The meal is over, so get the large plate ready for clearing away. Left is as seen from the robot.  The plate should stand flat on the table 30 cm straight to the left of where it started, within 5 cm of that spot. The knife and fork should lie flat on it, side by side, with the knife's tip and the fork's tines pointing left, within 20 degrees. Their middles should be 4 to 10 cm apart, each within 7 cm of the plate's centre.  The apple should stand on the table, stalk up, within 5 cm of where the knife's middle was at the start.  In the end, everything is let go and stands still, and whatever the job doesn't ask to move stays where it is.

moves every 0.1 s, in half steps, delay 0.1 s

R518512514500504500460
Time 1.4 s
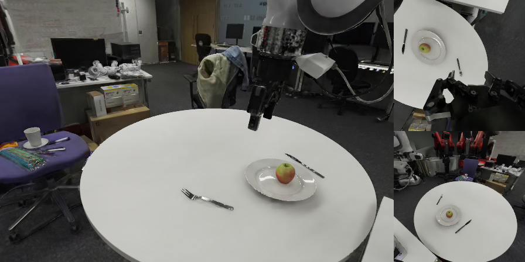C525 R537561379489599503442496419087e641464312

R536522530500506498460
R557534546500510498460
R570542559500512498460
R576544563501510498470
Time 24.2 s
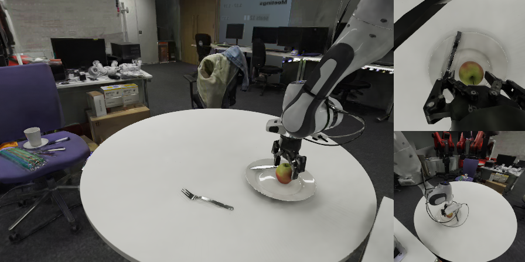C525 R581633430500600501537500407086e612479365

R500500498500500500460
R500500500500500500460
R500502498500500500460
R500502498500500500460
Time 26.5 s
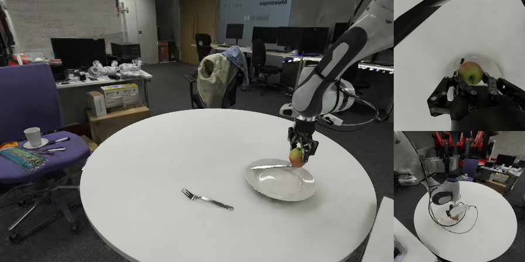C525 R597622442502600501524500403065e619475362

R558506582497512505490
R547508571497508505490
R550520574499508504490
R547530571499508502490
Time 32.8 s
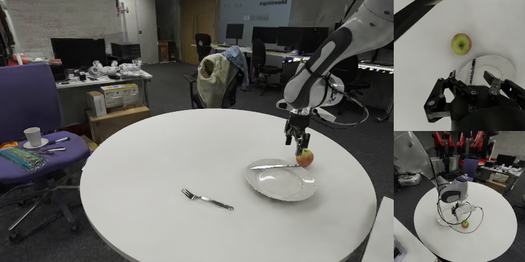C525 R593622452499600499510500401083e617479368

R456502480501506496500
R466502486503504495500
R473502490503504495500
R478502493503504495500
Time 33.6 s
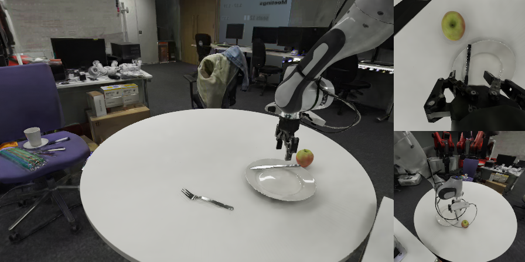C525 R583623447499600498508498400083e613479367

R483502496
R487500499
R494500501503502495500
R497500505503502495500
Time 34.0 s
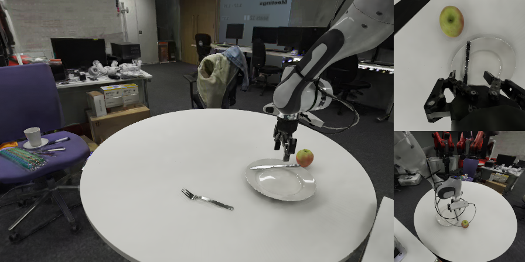C525 R581624445499600498508498400083e613479366

R499500504503502495500
R499500504
R499500504
R499500504
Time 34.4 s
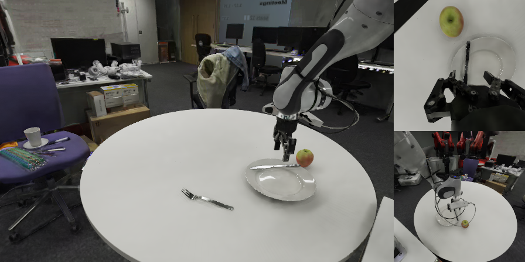C525 R581624445500600499507499400083e613479366

R501500506
R503500505
R503500503
hold
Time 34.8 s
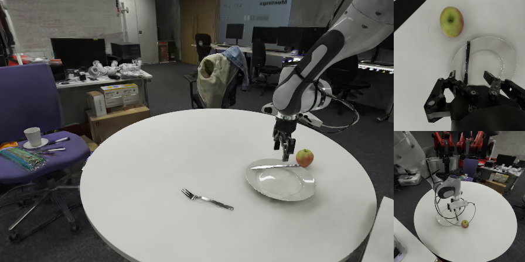C525 R581623446501600500507499400083e612479366

hold
hold
hold
R499500502500500500460
R499500502500500500460
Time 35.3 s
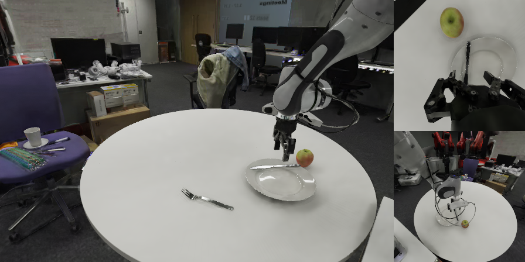C525 R581623446501600500507500400082e612479366

R499500502500500500460
R499500502500500500460
R500500502500500500470
R500502500500500500480
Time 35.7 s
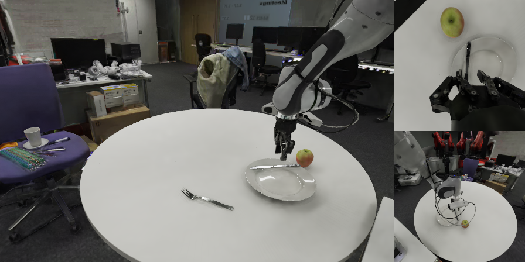C525 R581623446501600500507500400041e612479366

R500502500500500500489
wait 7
R500518500
R502532501
R502532501
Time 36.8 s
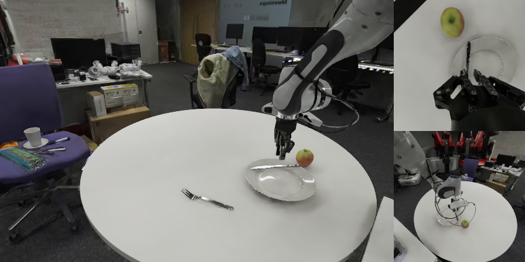C525 R581624446501600500507500400030e612480366

R502538501
R500538502
R501536504
R499530504
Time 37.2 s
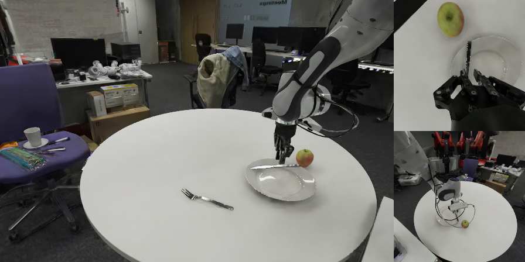C525 R581629445501600500507500400030e611482369

R500526506
R498522507
R498522507
R498522507
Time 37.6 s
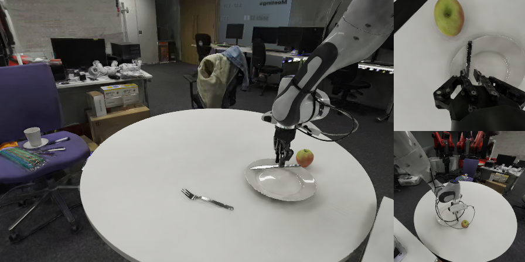C525 R581632445501600500507500400030e610483371

R500522506
R500516506
R498512507
R498506507
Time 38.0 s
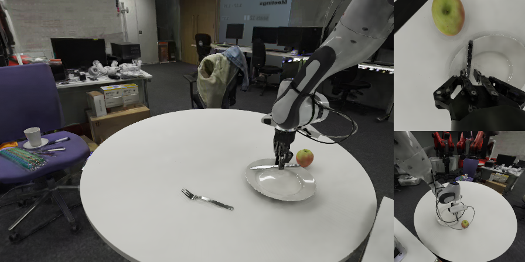C525 R581634445501600500507500400030e610485372

R498504507
R500504506
R499504504
R499504504
R500504502
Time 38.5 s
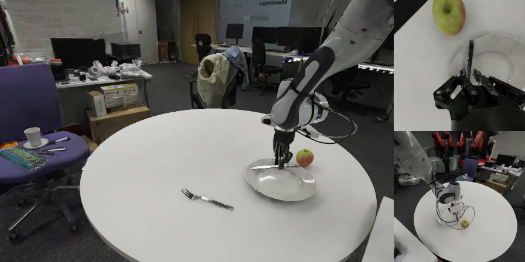C525 R581635446501600500507500400030e610485372

hold
hold
hold
hold
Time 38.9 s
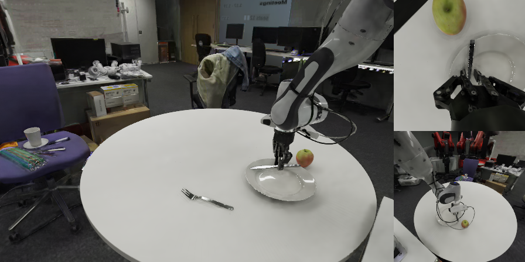C525 R581635446501600500507500400030e609486373

hold
R500498500500502502470
R500498500500502502470
R500498500500502502473
R500500498499500502483
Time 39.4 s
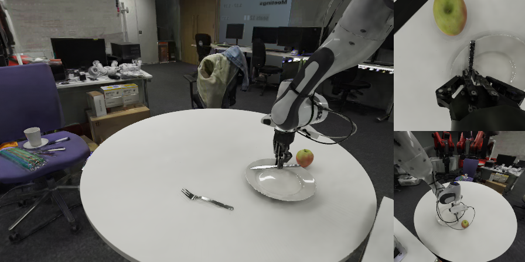C525 R581635447501600500506500400014e610486373

R497500497498500500489
R495500495498500500490
R495500495498500500490
R497500497
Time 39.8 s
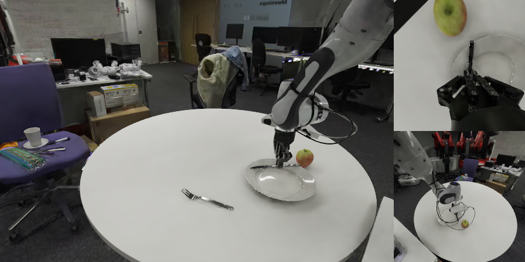C525 R581635447501600500506500400010e610486373

R499500496
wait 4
R499484496500494500490
R497470495500486500490
R489462490500470500490
R486458485500456500490
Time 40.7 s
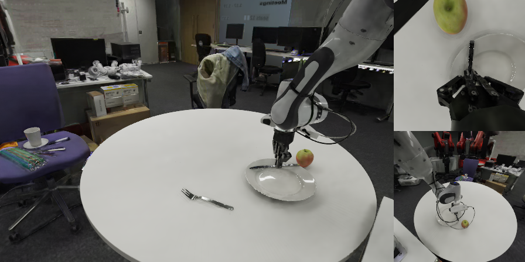C525 R580635446500600500509500400010e610485373

R483462480500446498490
R481470474500440498490
R482480469501438498490
R483484467501438498490
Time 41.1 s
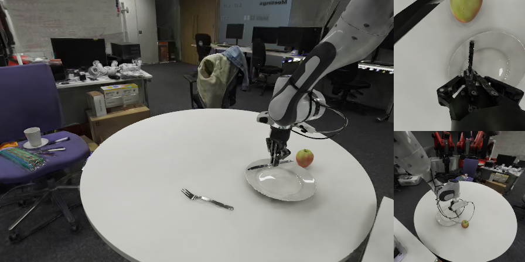C525 R575631444498600499532500405010e611484371

R486492470501440496490
R489494474503444495490
R497496480503454497490
R503500487503466497490
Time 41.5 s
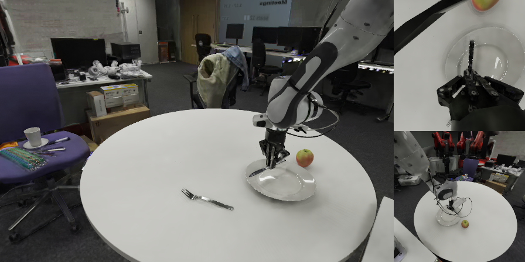C525 R570632440499600499556499417010e611483371

R509506494503474497490
R512510499503480497490
R508514500504482499490
R506518500504482499490
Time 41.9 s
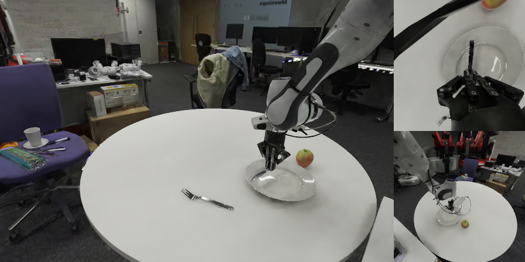C525 R570633439500600498565499424010e611484371

R505516503504484499490
R503512505506488500490
R504506507506492500490
R504504509506492500490
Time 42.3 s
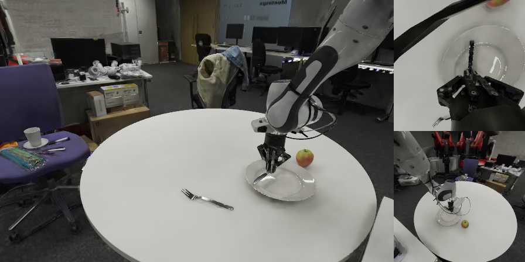C525 R570635438500600497568498427010e611485372

R504502509506492500490
R504502509506494500490
R503502505504496501490
R504502501
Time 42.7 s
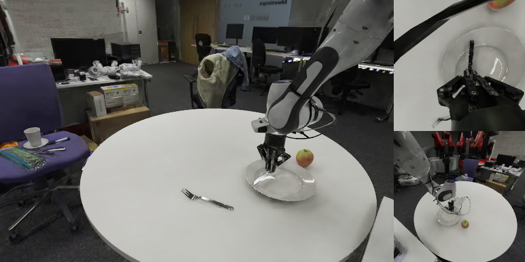C525 R571635439500600499570500428010e611485372

hold
hold
hold
hold
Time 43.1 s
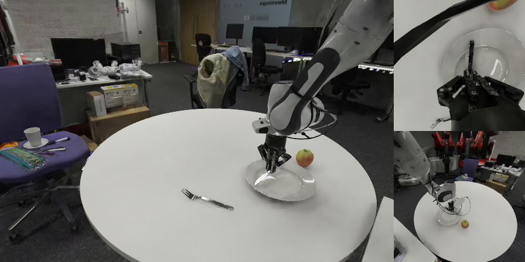C525 R571635439500600500570500429010e611485373

hold
R500498500500500498525
R500498500500500498525
R500498500500500500524
R500498500500500500515
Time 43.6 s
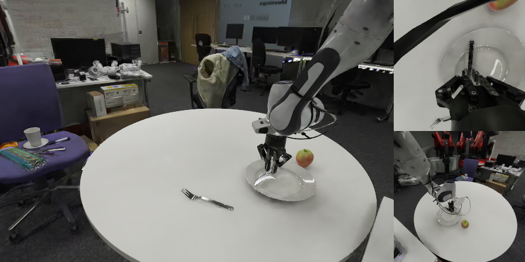C525 R571635439500600500570500429024e611485373

R500498500500500500506
hold
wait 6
R500474500
R500450500
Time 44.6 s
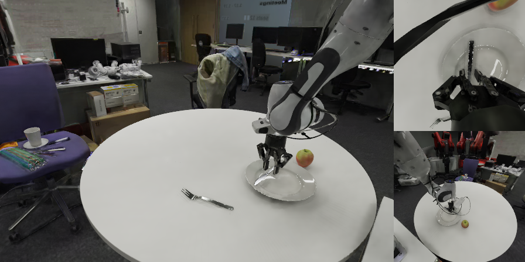C525 R571635439500600500570500429035e611484372

R480434486500516498500
R465426468498530499500
R443444446496542499500
R427466432496548499500
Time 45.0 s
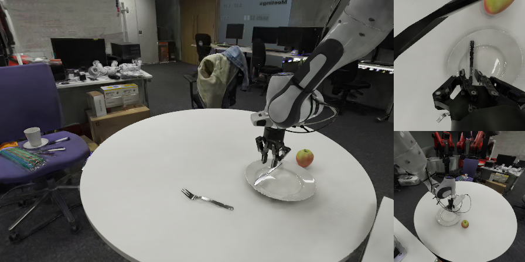C525 R567626439499600502564502423035e611481368

R441486438496540499500
R441498438495542497500
R442502442495546497500
R456502455495540497500
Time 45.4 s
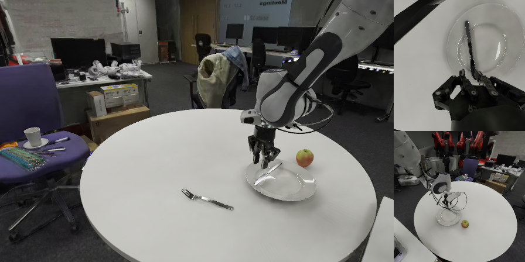C525 R557624432499600502551502414035e608479364

R449502453496542499500
R444502450496546499500
R454502458495540497500
R445502454497540497500
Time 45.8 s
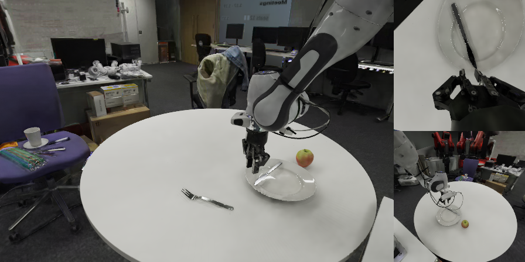C525 R548624425499600501534502406035e604479361

R439504453497544497500
R450502463497538497500
R441506461495542497500
R434508461495546497500
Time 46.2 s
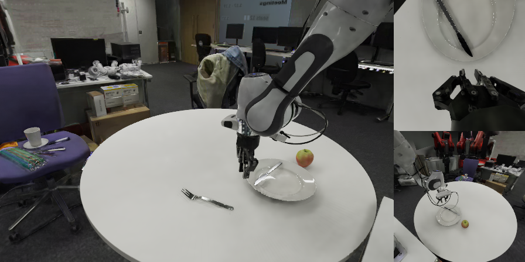C525 R539624418499600502517502402035e600479359

R447510470495540497500
R437518464497542497500
R433524461495544497500
R445524469495538497500
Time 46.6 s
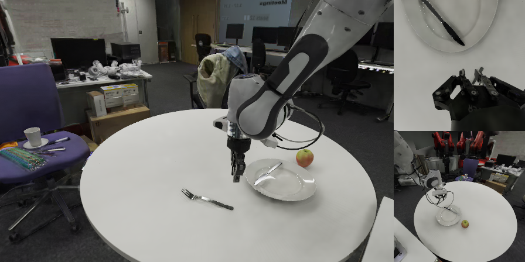C525 R531624412498600502499502400035e597480356

R440528468495538497500
R446528472497538495500
R448528474497538495500
R458526480497530495500
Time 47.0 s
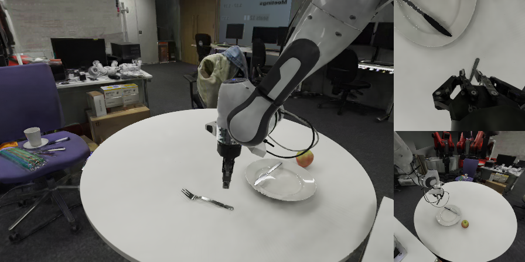C525 R523626407498600501483501401035e592482355

R465526484497526495500
R470526489497524495500
R475526490497522497500
R477526491497520497500
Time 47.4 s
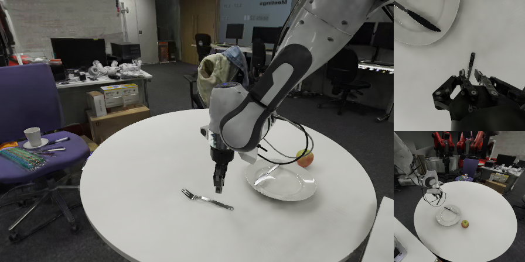C525 R517628404499600501472501404035e588484354

R479524491497518497500
R477522491497518497500
R477522491497518497500
R477522491497516497500
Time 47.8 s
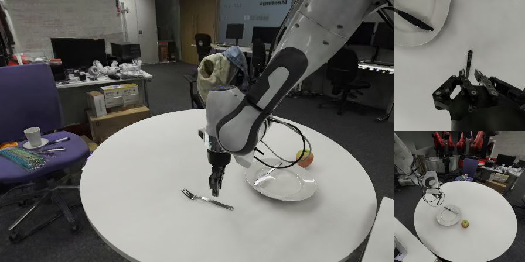C525 R515630402499600501466500406035e587485354

R484520494497514497500
R489518499497510497500
R492516500499508496500
R494514501499508496500
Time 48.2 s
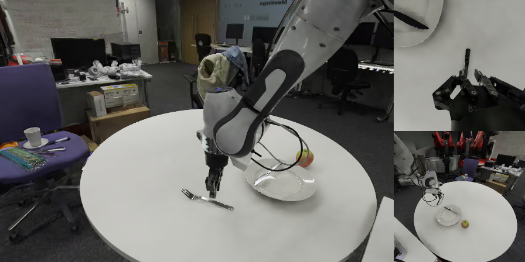C525 R514630401498600501464500407035e586486354

R494514501499508496500
R494514500497508497500
R494512500497506497500
R496510499
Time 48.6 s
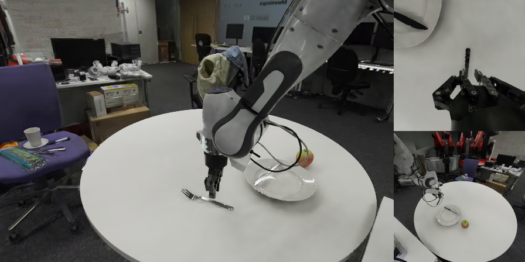C525 R513631401499600501462500407035e585486354

R498504500
hold
hold
R504496499
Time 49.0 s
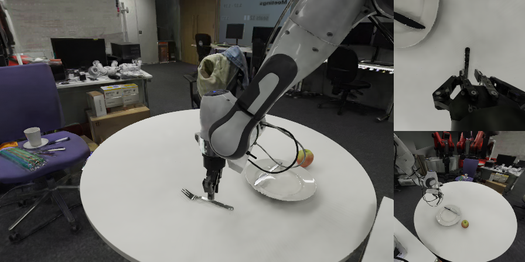C525 R513633402500600500461500408035e583488354

R504498499
R503498497
R503498497
R503498497
R503498497
R503498497
R503498497
R503498497
R503498497
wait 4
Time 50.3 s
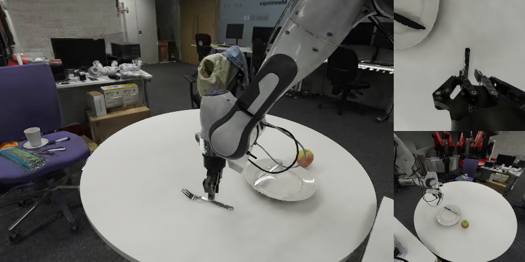C525 R513633401501600500461500408035e583488354

R500496500
hold
hold
hold
hold
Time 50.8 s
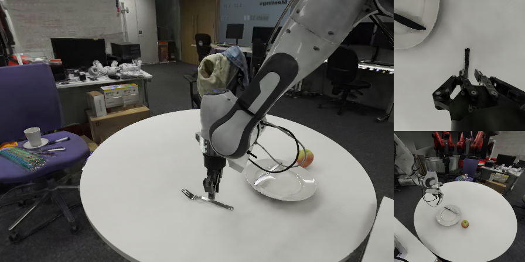C525 R513632401500600500461500408035e584487354

R504514501
R509526502500496500500
R511534503
R506532507
R500534510
R495534512
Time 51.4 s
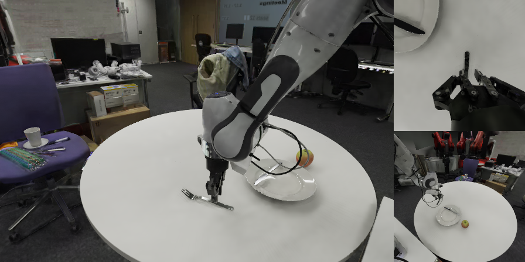C525 R516634400502600499461500408035e583488354

R493536512503496503500
R491538513503496503500
R491538513503496503500
R491536513
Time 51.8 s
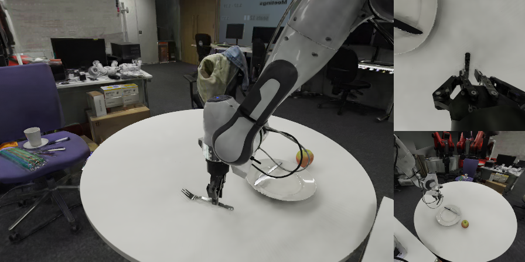C525 R516637400502600499461500408035e583489355

R489530515
R489522515
R487518516
R487516516
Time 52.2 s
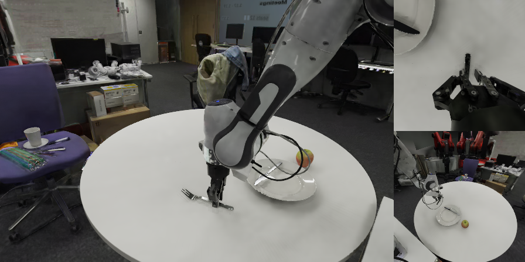C525 R516639400502600499461499408035e582490356

R487516516
R489516515
R493512512
R494508508
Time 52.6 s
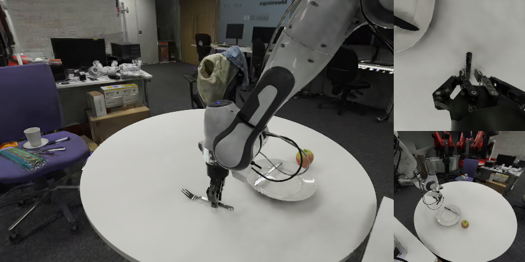C525 R515640401500600500462500408035e581491356

R497502505
hold
hold
hold
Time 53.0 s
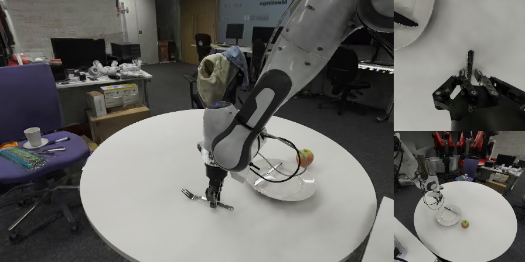C525 R514641402500600500462500407035e580492357

R501498498
R501498498
R501498498
R501498498
R501498498
R501498498
R501498498
R501498498
R501498498
R501498498
R501498498
R501498498
R501498498
R501498498500500500465
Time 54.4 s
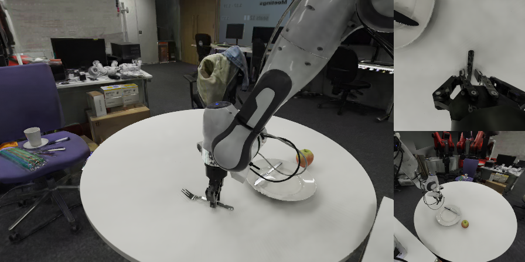C525 R514641402500600500463500407035e580492357

R501498498500500500465
R503498497500500500468
R503498497500500500478
R503498497500500500486
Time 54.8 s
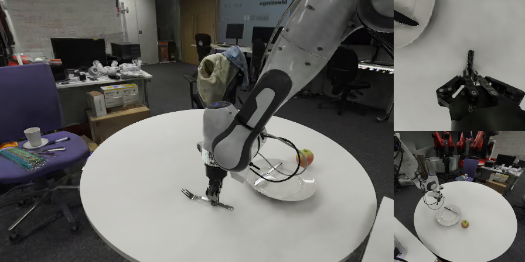C525 R514641402500600500463500407013e580492357

R503498497500500500486
R502498500500500500486
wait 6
R502472500
R502446500500496500490
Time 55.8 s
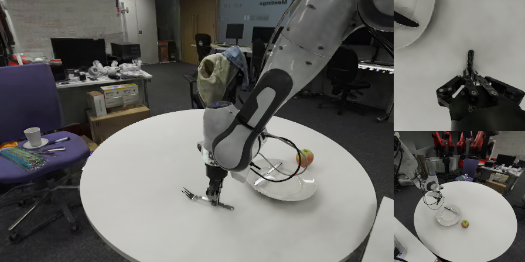C525 R515641402500600500463500407013e581491357

R529416509500480498490
R557394515499464496490
R586414522499456494490
R603442524499456494490
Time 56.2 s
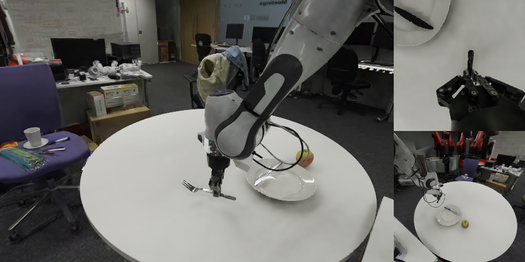C525 R519629405500600501474502404013e587485355

R608472520499458494490
R579492509497468497490
R572500509498468499490
R569500514498464500490
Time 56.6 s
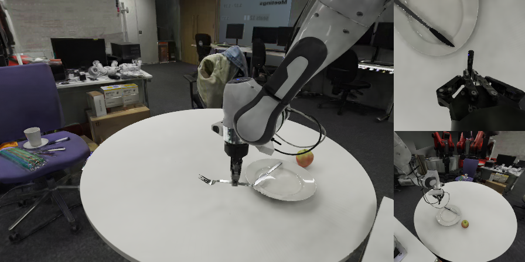C525 R532626408503600501488502401013e595479354

R576498522500460500490
R559496522500470502490
R562494524502468501490
R564494525502466501490
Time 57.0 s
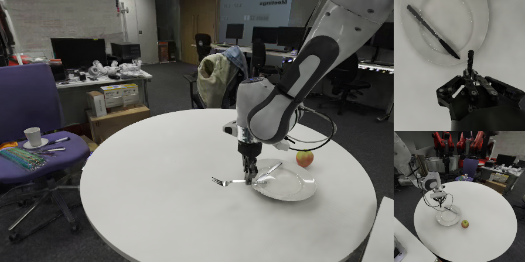C525 R544626410505600501502501400013e600477355

R575496529502462501490
R558496525501470504490
R563496528503468503490
R567494529503466503490
